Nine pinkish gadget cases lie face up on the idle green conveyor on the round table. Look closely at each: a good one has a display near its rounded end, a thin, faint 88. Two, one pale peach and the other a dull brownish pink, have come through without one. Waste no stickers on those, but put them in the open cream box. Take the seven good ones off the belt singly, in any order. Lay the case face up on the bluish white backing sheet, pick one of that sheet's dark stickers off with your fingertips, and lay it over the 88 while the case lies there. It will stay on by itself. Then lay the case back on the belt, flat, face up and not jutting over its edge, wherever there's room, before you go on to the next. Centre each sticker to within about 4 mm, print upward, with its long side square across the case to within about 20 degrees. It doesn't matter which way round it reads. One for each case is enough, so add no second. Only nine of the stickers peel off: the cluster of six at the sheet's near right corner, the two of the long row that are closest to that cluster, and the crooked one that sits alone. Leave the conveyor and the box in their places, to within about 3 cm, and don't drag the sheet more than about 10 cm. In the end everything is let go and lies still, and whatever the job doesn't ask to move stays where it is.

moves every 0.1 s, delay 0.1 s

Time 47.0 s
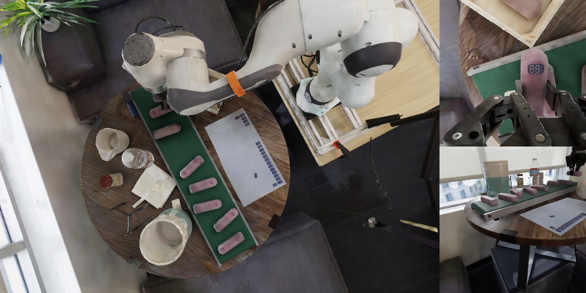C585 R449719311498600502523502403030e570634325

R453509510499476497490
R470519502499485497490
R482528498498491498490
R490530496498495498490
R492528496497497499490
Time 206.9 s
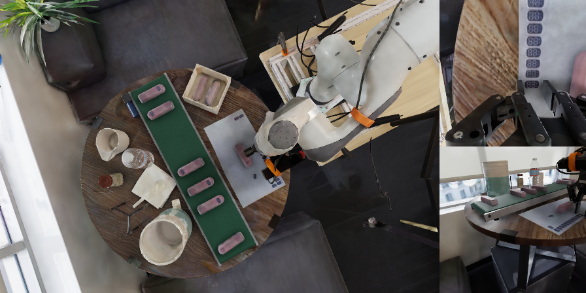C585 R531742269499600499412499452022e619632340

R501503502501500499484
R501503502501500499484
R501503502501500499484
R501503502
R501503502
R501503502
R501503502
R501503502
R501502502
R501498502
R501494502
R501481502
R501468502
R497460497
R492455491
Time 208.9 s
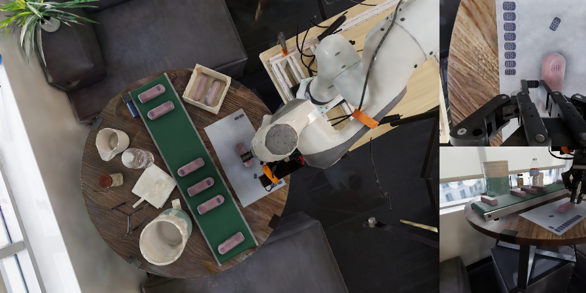C585 R526732263499600498412498452016e616631338

R480499480
R485501488
R488502493
R489498496501500503490
R489494497501500503490
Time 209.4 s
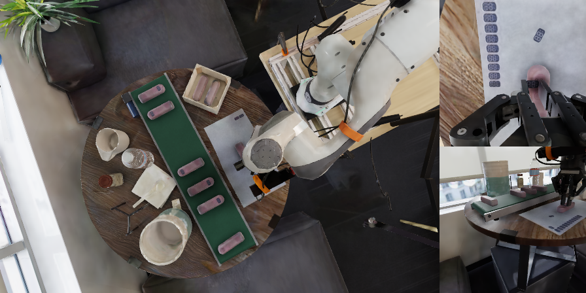C585 R523736257503600499412502453016e607629332

R490491498501499503490
R490490498501499503490
R490490498501499503490
R490490498501499503490
R491491499501499503490
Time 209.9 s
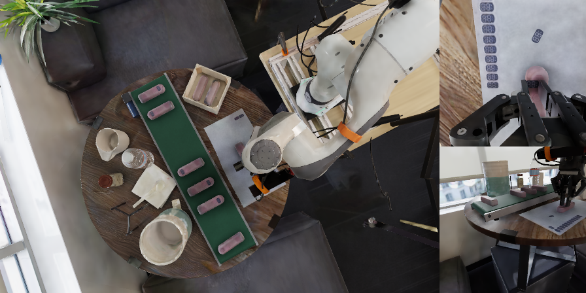C585 R523736257503600499412502453016e607629332

R494494500
R497497501
hold
hold
hold
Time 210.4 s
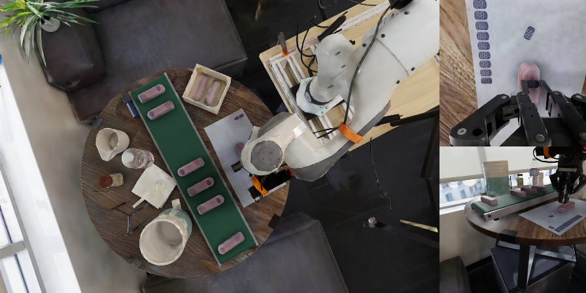C585 R520734256500600499412500452016e607629331

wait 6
R502501499
R503502498
R503503497
R503505497
R502505498
R501506498
R501504498
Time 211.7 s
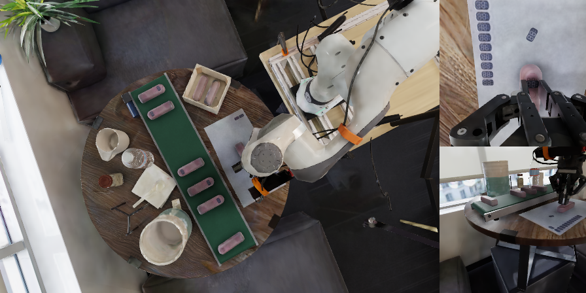C585 R521735256501600500413501451016e606629330

R500503498
R500502498
R500502498
R500502498
R500502498
R500502498
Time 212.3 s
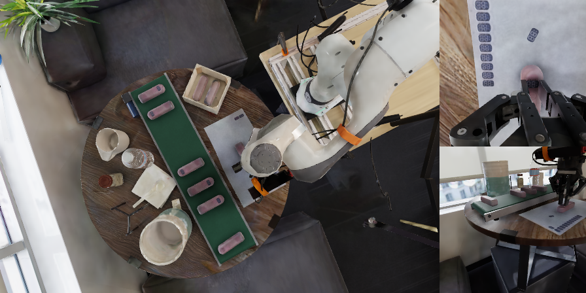C585 R521735256501600501412502452016e606629330

R500501498
hold
hold
hold
hold
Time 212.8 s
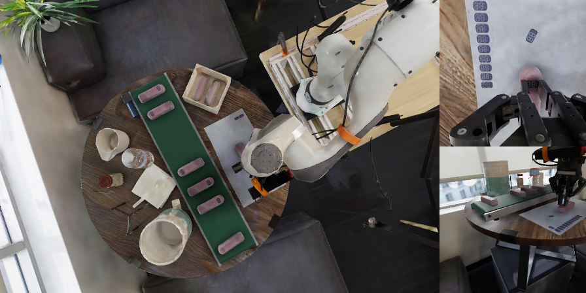C585 R521736256500600500412501452016e606629330

hold
R501499500500500500528
R501499500500500500528
R501499500500500500528
R501499500500500500520
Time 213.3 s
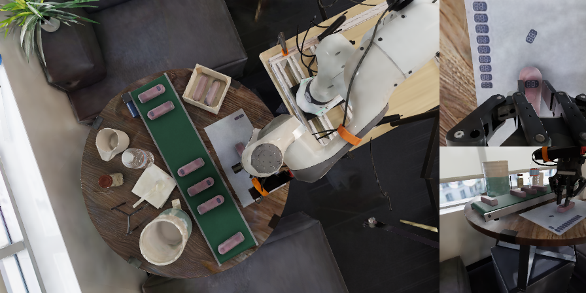C585 R521736256500600500412500452025e606629330

R500499501500501500511
hold
hold
hold
hold
